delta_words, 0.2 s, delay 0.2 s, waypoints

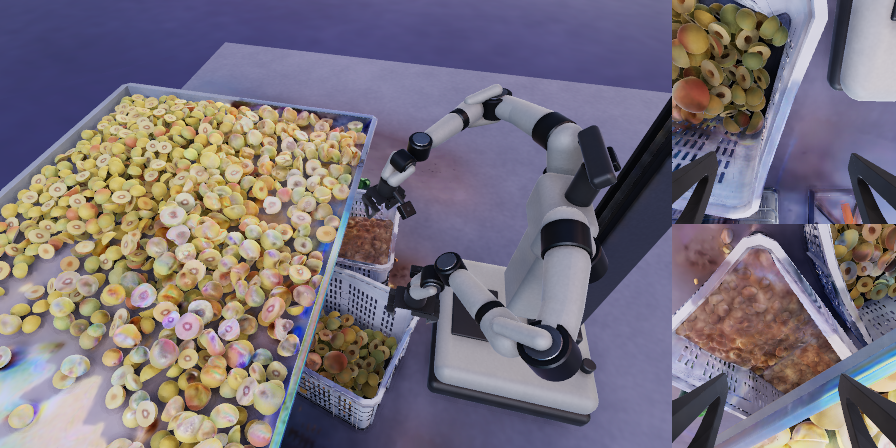R 135 904 882, -16 99 3, -79 -11 -61, 74. L 210 1011 581, 0 100 0, 98 0 -22, 89. Camera 1399, 0 74 68, 100 -1 0

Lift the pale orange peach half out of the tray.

R left 52 up 11 near 11 tipaway 4 ccw 12 tipleft 2 close 1
